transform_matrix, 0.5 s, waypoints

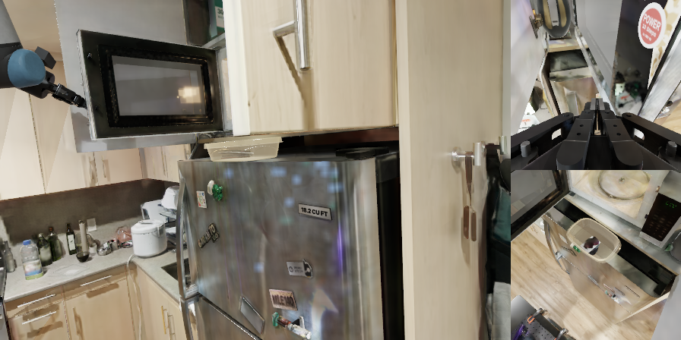R 396 371 105, 83 -22 -51, -25 -97 1, 1. Camera 228 -558 -29, 62 78 -10, 77 -63 -8
matrix: 0.493 -0.252 0.832 0.396 -0.123 -0.968 -0.220 0.371 0.861 0.006 -0.509 0.105; gripper: 0.001

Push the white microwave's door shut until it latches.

matrix: 0.486 -0.257 0.835 0.403 -0.125 -0.966 -0.225 0.368 0.865 0.005 -0.501 0.105; gripper: 0.000
